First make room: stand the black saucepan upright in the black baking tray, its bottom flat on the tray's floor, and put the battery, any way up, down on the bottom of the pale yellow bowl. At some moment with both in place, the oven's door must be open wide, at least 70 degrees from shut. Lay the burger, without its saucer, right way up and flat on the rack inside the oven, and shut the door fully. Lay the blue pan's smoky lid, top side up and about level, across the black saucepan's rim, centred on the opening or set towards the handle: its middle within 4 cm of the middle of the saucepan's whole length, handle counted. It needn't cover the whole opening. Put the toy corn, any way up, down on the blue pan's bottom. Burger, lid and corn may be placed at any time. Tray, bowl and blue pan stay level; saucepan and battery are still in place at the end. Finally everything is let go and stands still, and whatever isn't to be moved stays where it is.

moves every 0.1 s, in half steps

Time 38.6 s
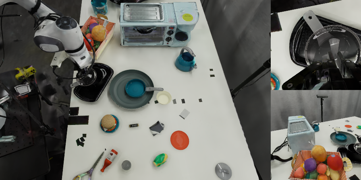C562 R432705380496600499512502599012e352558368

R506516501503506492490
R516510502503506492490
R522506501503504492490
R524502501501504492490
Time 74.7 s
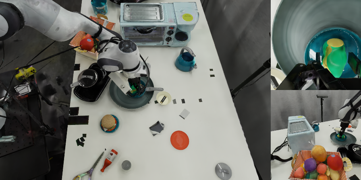C562 R498725370509600499438506578055e394596365

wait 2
R500468498
R500434498
R502394512507504503500
R497366525513508508500
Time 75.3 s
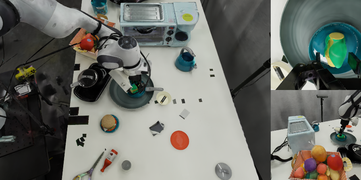C562 R500717371510599499439507579055e392592365

R500366557533518516500
R504378582549528521500
R511398604564538525500
R522412616573542528500
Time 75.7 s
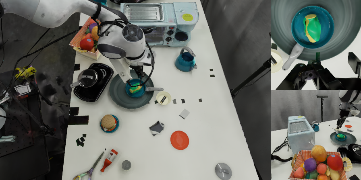C562 R500698383504597522450483585055e391582359

R531420621575542528500
R537424622575542528500
R540422626575542528500
R540422626577542528500
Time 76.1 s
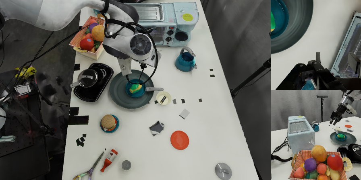C562 R504687401502582557473446580055e395581352

R537424618570540526500
R535430608566536525500
R532444584554528523500
R527458565543522518500
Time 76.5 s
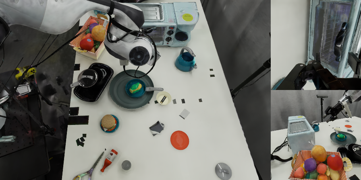C562 R507676417507561579492421561055e397582348

R523476537526514514500
R519492520516506510500
R517500508507502507500
R517502506505502505500
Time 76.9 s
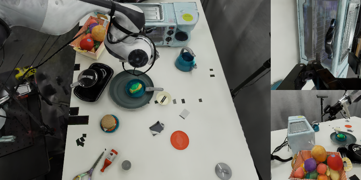C562 R508674420509556583497417556055e398582347

R517504504505500505500
R515506504505500505500
R514506502
R512506502
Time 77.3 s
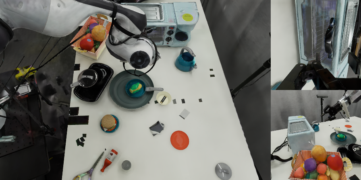C562 R509674420508554584499416554055e399584347

R508502503
R503500504
R499498504
R496498501
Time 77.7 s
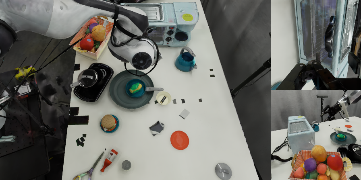C562 R510674421508553584499416554055e400586347

R496498499
R495500497
R495500497
R495500497
R495500497
R495500497
R495500497
R495500497
R495500497
R497500496
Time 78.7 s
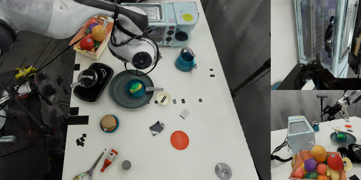C562 R510674421508554584499416554055e400586347

R497498496
R498498498
hold
hold
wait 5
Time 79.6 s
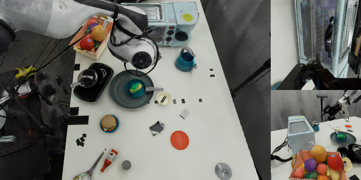C562 R510674421508554584499416554055e400585347

hold
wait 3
R503516524500502500490
R505534550500502500490
R509552579500504498493
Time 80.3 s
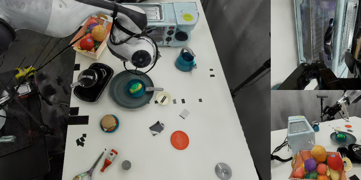C562 R509674422507554584499416554044e400585347

R517570603
R526570601502506498500
R533564592504506497500
R538550567506506497500
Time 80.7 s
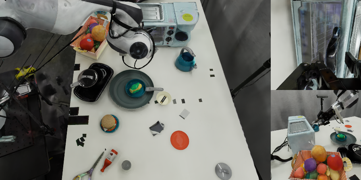C562 R507684436506557582500418557044e400593354

R541536549508506497500
R541524535508506497500
R538518529508506497500
R534512524508506497500
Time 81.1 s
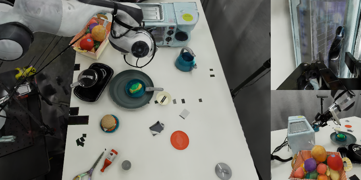C562 R508687440506556582500418557044e401599355

R531510518506506497500
R526508514506506497500
R526508512506506497500
R524508511506506497500
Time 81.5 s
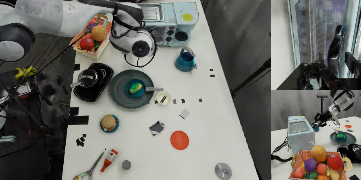C562 R509687440507556582500417556044e401601355

R524510511506506497500
R522508511506504497500
R518502510506504497500
R513494508506502497500
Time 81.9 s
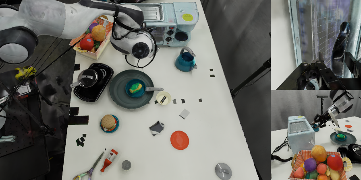C562 R511689442509555583501417555044e402604356

R510488503
R506488499
R502492498
R496498499
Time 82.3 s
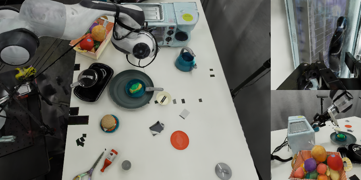C562 R513688442510554584500416554044e403605355

R494500499
R492502499
R494502499
R494502499
R494502499
R493502497
R493502497
R494500499
R496498499
